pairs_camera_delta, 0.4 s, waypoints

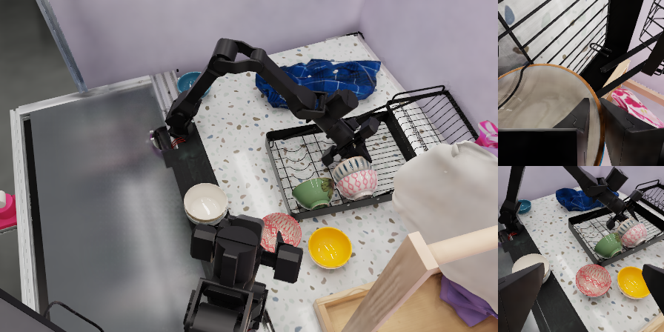R 10 120 774, 23 -40 89, 97 21 -15, 83. L 329 -15 1176, 72 68 14, 60 -49 -63, 6. Camera 1065, 0 -56 -83

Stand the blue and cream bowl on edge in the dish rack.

R: position x=+0 y=+0 z=+0 grip=+1 | L: position x=-1 y=-7 z=+3 grip=+17
